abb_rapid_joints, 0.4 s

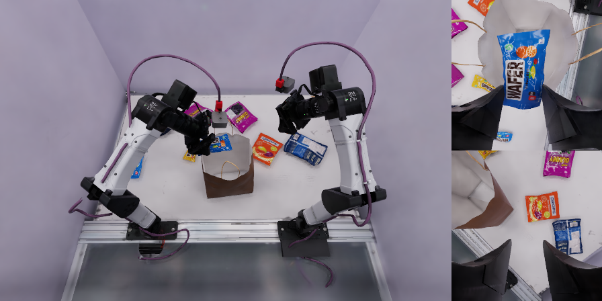R joints 12 89 120 -87 -23 -29, 285 -191 359, 42 49 -76, 75 -66 -1, 49. L joints -35 90 113 -84 30 39, 220 72 333, 6 -66 -75, -99 -13 3, 57. Camera -163 14 969, 49 -1 -87, -1 -100 1
T_ROB_R: MoveAbsJ [12.1,88.6,119.8,-86.9,-22.9,-29.2], vmax, fine, tool0;
T_ROB_R: g_MoveTo 49.0;
T_ROB_L: MoveAbsJ [-35.2,89.8,113.4,-83.7,29.9,38.7], vmax, fine, tool0;
T_ROB_L: g_MoveTo 57.3;

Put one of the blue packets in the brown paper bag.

T_ROB_R: g_MoveTo 48.9;
T_ROB_L: MoveAbsJ [-37.3,90.9,115.2,-83.0,30.0,38.0], vmax, fine, tool0;
T_ROB_L: g_MoveTo 51.8;
